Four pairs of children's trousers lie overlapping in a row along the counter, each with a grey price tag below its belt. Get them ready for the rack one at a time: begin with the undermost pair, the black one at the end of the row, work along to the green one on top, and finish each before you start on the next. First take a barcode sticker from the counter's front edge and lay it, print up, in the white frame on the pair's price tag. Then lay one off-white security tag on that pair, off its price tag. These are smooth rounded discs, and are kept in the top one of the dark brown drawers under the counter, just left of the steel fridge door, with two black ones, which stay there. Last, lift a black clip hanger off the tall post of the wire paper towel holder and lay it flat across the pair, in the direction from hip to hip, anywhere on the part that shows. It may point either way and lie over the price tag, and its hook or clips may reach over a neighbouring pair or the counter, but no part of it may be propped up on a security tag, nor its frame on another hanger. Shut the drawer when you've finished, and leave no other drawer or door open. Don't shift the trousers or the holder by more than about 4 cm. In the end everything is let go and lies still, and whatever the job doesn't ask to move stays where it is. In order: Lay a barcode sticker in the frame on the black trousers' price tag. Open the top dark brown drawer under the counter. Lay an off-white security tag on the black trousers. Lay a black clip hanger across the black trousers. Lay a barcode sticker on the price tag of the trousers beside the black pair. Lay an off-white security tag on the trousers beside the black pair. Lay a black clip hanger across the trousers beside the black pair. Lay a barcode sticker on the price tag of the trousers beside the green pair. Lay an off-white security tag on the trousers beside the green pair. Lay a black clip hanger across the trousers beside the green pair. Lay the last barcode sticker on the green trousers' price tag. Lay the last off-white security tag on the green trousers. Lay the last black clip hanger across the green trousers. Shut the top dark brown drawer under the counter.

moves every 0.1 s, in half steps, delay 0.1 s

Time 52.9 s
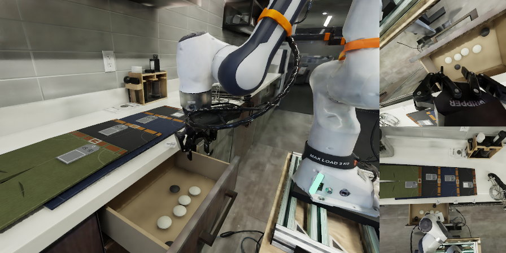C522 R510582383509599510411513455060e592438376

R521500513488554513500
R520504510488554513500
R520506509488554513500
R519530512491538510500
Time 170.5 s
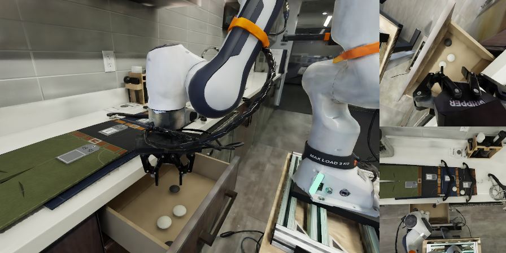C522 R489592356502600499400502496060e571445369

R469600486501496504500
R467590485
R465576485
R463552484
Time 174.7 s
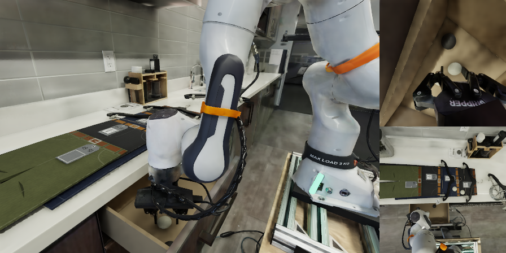C522 R487626356501600500400501500060e546465363

R489516501501506503500
R491514501499504502470
R493512502500502500470
R496508501500502500474
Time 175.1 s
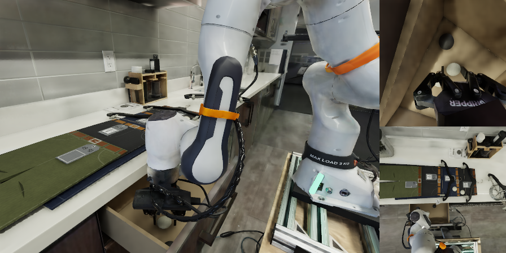C522 R486627356500600500400500502052e545466363

R496502501500502500484
R497502501500500500487
R499502502500500500488
R502502501500500500488
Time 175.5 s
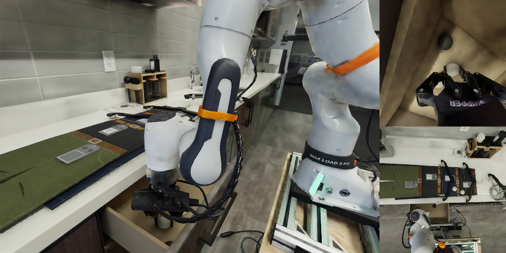C522 R485628356500600500400500503043e545466363

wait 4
R502460501
R502420501
R502380501
R509348499
R520330498
R530326497
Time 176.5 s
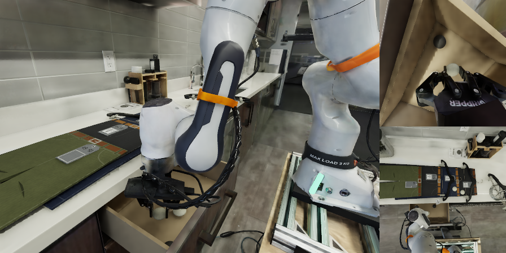C522 R481617356498600500400498503043e551460363

R538328500
R541334503
R539338508
R538342514
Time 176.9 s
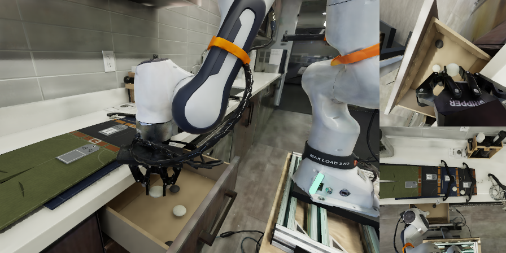C522 R480594355499600498400499504043e565449366

R530348531
R521354545
R521394540
R519432531505498497490
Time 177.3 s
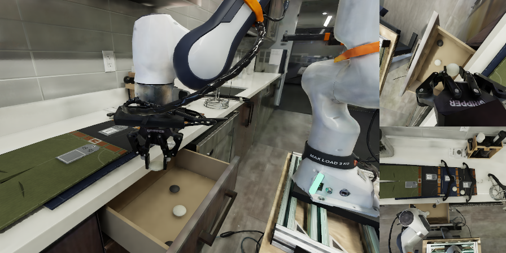C522 R481574357499600498400499504043e577442371

R521466521505496497490
R520484515506496495490
R520490515506496495490
R520490515506496495490
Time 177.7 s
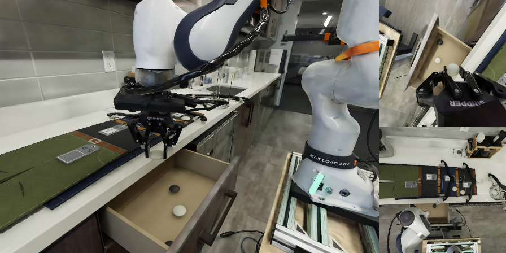C522 R481569359499600498400499504043e582440372

R515488513
R512488510
R509488505
R506492502
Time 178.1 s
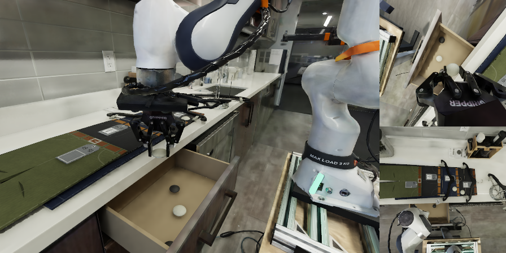C522 R482569360500600500400500502043e582440373

R504498499
R505502497
R503504499
R501504498
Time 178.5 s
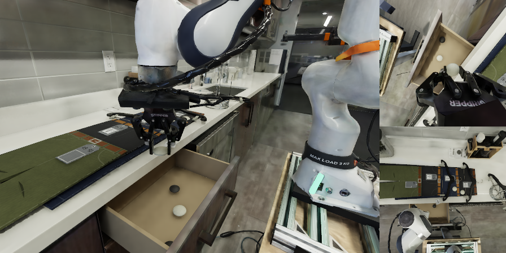C522 R483568361500600500400500503043e584440373

R499502497
R497502497
R497500497
R497500497
R496500499
R496500499
R496500501
R483498526499486502490
R471496552499470502490
R461494576499458502490
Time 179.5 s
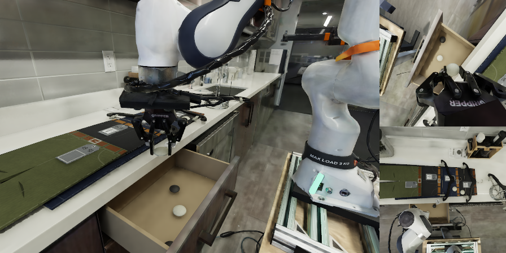C522 R483568361500600500400500500043e584440373

R453492588500452500490
R448494590500450500490
R447496588501448498490
R447500586499446496490
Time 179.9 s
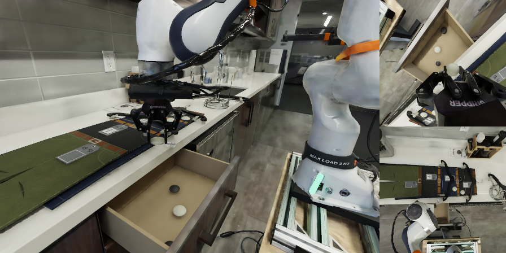C522 R478566374498600501402498479043e583440375

R448500584499446496490
R449500582498446493490
R449500580498448493490
R447500580496448492490
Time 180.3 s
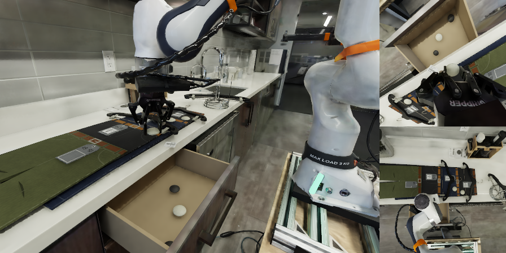C522 R473564388497600502411499455043e579441377

R448500578495448494490
R445502579495448494490
R445502579495448494490
R446506577495446494490
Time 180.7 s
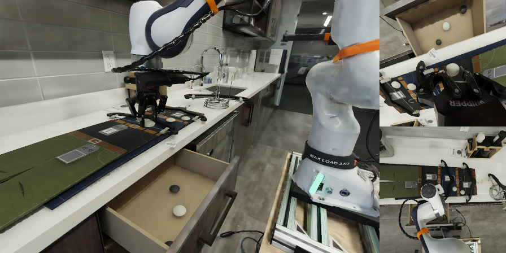C522 R467563401498600503425500434043e574444379

R447510575495446494490
R454536559494456494490
R461560544494468494490
R470584522493480496490
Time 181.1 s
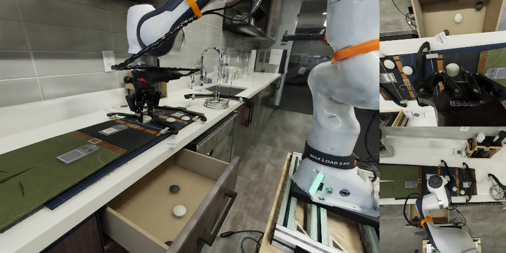C522 R462564413498600503442501419043e568447382

R475600505495486496490
R476586497496492499490
R477566495496494501490
R476538497495494503490
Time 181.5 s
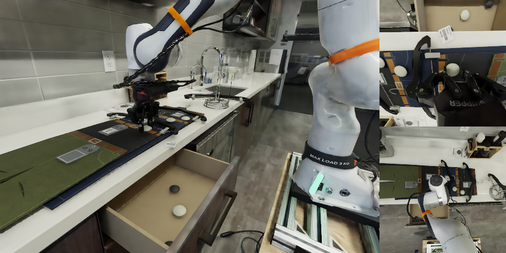C522 R461575415501600502446502416043e561451383

R477518499495496503490
R479508500495496503490
R480506498495496503490
R482506496495496503490
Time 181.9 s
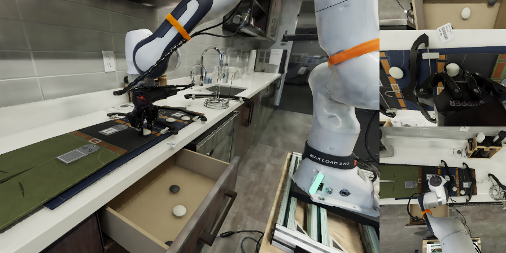C522 R460578415501600502446502416043e559453383

R484508497495496503490
R485508500496496501515
R489508501498498499515
R493506502498498499514
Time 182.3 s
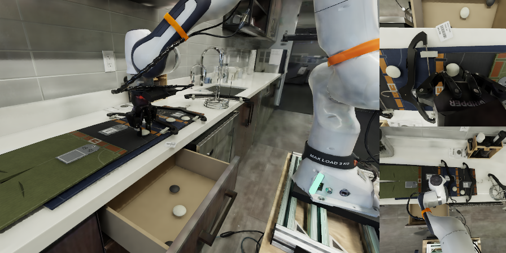C522 R459578414500600500447500415047e558453383

R498504499500500500506
hold
hold
R503496499
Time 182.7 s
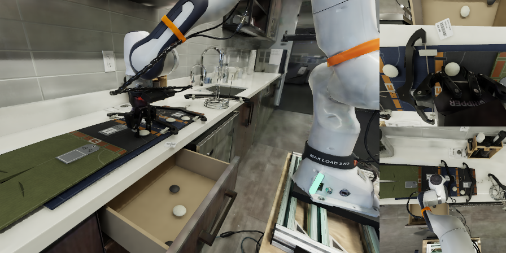C522 R458579414500600500448500415057e557454383

R503496499
R503496499
R503496499
R503496499
R504464499
R504430501
R512402510
R521386519
R525414521
